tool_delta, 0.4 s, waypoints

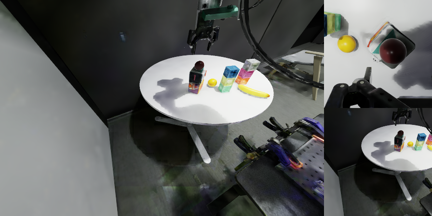R 194 202 608, 0 100 1, -99 0 -17, 88. Camera 455, -6 71 70, 100 8 0

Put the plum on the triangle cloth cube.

R506499483500502500499
